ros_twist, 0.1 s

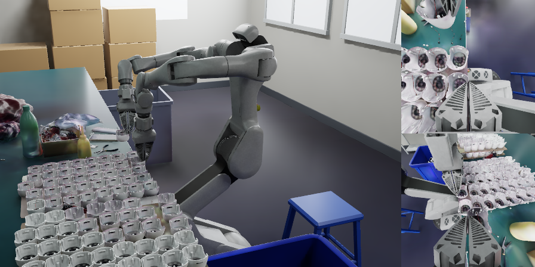R 189 -322 122, 10 54 -84, 98 -19 0, 3. L 156 -156 47, -2 -24 -97, -100 1 1, 3. Base. Camera 549 1662 847, -32 -88 -34, -94 35 0

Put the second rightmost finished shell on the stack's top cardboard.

right_twist: {linear: {x: 0.000, y: 0.000, z: 0.000}, angular: {x: 0.00, y: 0.00, z: 0.00}}
right_gripper: {position: 0.000}
left_twist: {linear: {x: 0.001, y: -0.005, z: -0.030}, angular: {x: -0.01, y: 0.02, z: 0.00}}
left_gripper: {position: 0.000}
cmd_vel: {linear: {x: 0.000, y: 0.000}, angular: {z: 0.00}}
